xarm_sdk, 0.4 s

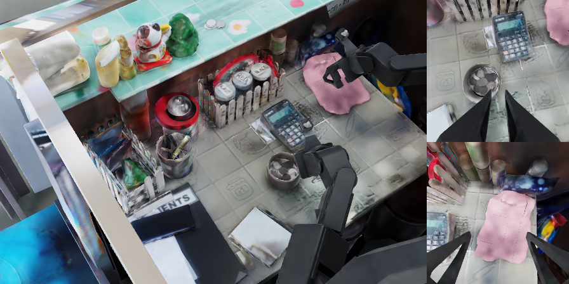R 489 -303 103, 57 -15 -81, -26 -97 0, 98. L 414 12 86, 47 -30 -83, -55 -84 0, 24. Camera 155 756 1267, 34 -46 -82, -81 -59 0
right.set_servo_cartesian([488.6, -302.8, 103.3, -179.9, -36.2, -15.2])
right.set_gripper_position(833)
left.set_servo_cartesian([414.2, 12.3, 85.8, -179.9, -34.1, -33.2])
left.set_gripper_position(203)

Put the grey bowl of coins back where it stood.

right.set_servo_cartesian([488.5, -302.8, 103.1, -179.9, -36.2, -15.2])
right.set_gripper_position(850)
left.set_servo_cartesian([412.7, 10.4, 82.0, -179.9, -33.8, -33.0])
left.set_gripper_position(218)
